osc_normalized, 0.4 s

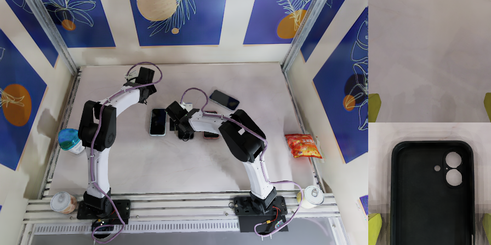R 378 -22 13, 51 0 -86, -1 -100 -1, 92. L 530 202 79, 62 27 -74, 49 -87 9, 92. Camera -168 -15 952, 51 0 -86, -2 -100 -1

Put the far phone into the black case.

[0.043, -0.055, 0.309, 0.074, -0.081, 0.076, -1.00, 0.000, 0.000, 0.000, 0.000, 0.000, 0.000, -1.00]
